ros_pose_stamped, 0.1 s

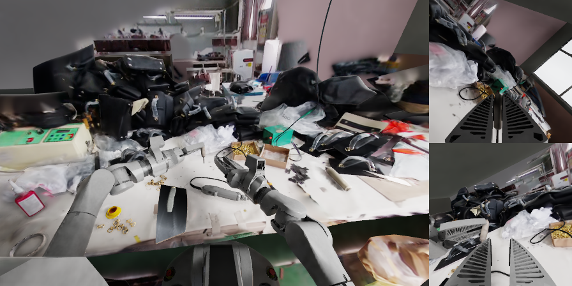R 340 -3 154, 86 50 -9, 44 -83 -33, 37. L 399 86 183, 69 -71 -9, -45 -53 72, 17. Base. Camera -238 23 581, 86 0 -51, 0 -100 -1
right_pose: {position: {x: 0.3397, y: -0.0033, z: 0.1535}, orientation: {x: -0.736, y: -0.067, z: -0.613, w: 0.281}}
right_gripper: {position: 0.0366}
left_pose: {position: {x: 0.3995, y: 0.0855, z: 0.1827}, orientation: {x: 0.739, y: 0.005, z: 0.466, w: 0.486}}
left_gripper: {position: 0.0167}
base: {forward: 0.0000, left: 0.0000, turn_left: 0.000}

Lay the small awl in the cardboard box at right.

right_pose: {position: {x: 0.3401, y: 0.0033, z: 0.1560}, orientation: {x: -0.730, y: -0.065, z: -0.616, w: 0.289}}
right_gripper: {position: 0.0373}
left_pose: {position: {x: 0.4031, y: 0.0769, z: 0.1875}, orientation: {x: 0.731, y: 0.012, z: 0.472, w: 0.493}}
left_gripper: {position: 0.0101}
